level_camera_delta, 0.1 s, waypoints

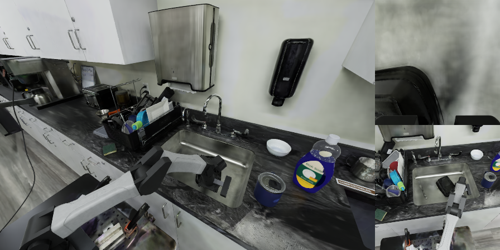R 67 690 499, 17 95 26, -47 31 -83, 10. Camera 721, -1 52 85, 100 3 0

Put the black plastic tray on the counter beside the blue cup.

R503487517505497498501
